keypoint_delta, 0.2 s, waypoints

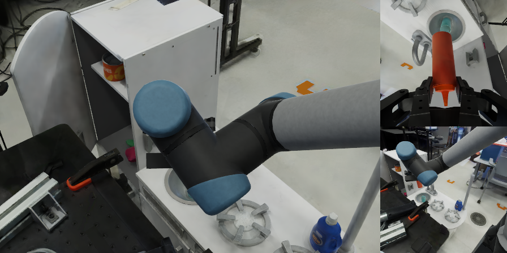R -14 585 586, 9 77 63, -100 8 4, 31. Camera 914, 0 70 71, 100 0 0

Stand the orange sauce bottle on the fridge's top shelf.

R487499511472501502534495501
